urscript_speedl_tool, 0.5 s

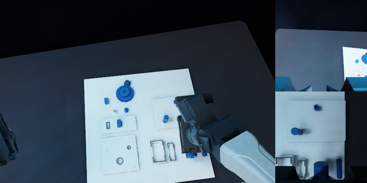R 157 702 148, -2 95 31, 99 -2 11, 27. L -287 518 126, -19 63 75, 97 1 23, 31. Camera 769, 0 91 42, 100 0 0

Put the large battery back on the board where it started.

speedl(in_tool([-0.011, -0.001, 0.029, 0.00, 0.00, -0.01]), a=5) # right
rq_move(200) # right
speedl(in_tool([0.000, 0.000, 0.000, 0.00, 0.00, 0.00]), a=5) # left
rq_move(147) # left
